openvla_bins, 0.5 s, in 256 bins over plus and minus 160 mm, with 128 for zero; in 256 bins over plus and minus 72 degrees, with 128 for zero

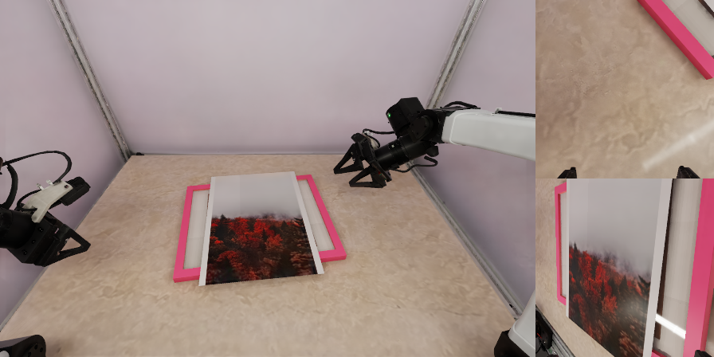R 202 -6 631, -73 41 55, 69 43 58, 72. L -378 118 478, 25 38 89, 87 33 -38, 54. Camera 579, 0 -77 -64

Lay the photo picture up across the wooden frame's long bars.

128 129 129 128 128 128 203 128 128 128 128 128 128 152
